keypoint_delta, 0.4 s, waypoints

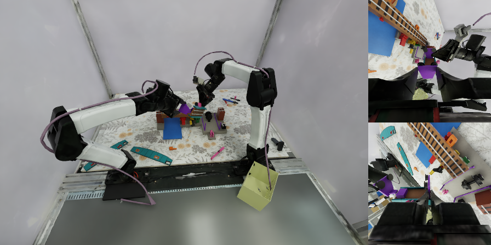R 91 526 692, -61 79 -11, 59 54 61, 5. L -21 470 616, 39 51 76, 47 -83 32, 53. Camera 707, 0 69 73, 100 0 0

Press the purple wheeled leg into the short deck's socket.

R500500500503503503497497497 L503499503483530488522464514
